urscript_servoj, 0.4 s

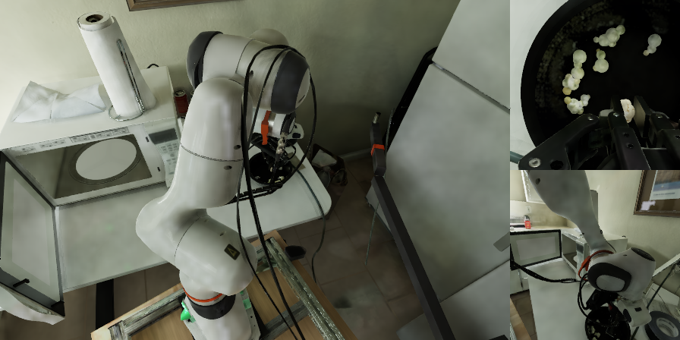R joints -62 28 10 -122 -3 144 23, 340 -411 39, -4 13 -99, 96 29 0, 18. Camera -275 27 862, 58 -34 -74, -51 -86 0
servoj([-1.0771, 0.4959, 0.1791, -2.1367, -0.0587, 2.5154, 0.3947])
rq_move(203)

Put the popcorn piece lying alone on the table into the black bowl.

servoj([-1.0725, 0.5012, 0.1754, -2.1402, -0.0674, 2.5299, 0.4121])
rq_move(204)
